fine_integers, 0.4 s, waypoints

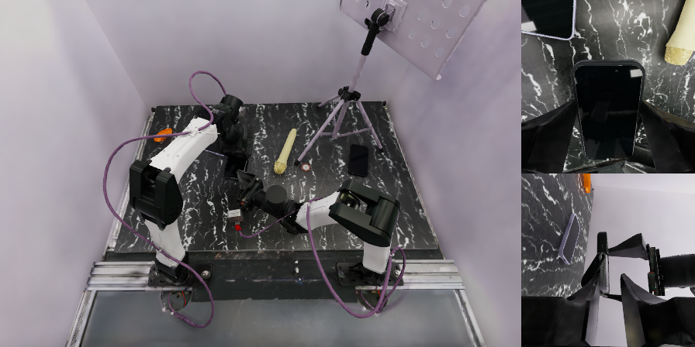R 289 111 141, 54 84 -10, 2 11 99, 25. L 387 120 141, 38 -18 -91, -17 -98 12, 75. Camera -122 23 851, 51 2 -86, 0 -100 -2
28883,11076,14114,5407,19929,17849,2459,38657,11952,14140,29176,-2072,6069,7516

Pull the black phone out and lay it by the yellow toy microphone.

28914,11048,14321,5372,19859,17854,0,38586,11872,14160,29120,-1894,6018,3439
